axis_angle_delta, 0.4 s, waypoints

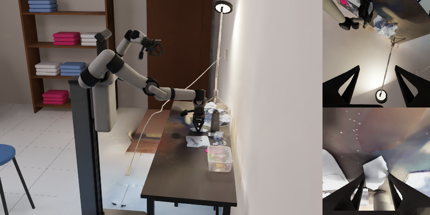R 520 71 16, 0 -3 -100, 6 100 -3, 58. L 278 252 420, 81 1 -59, -31 86 -40, 89. Camera 494 -1752 807, -10 93 -34, 99 11 0

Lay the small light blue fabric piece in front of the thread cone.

right position: -0.4 1.0 -0.2; rotation: 0.60 0.20 0.78 2.2; gripper: 7.4
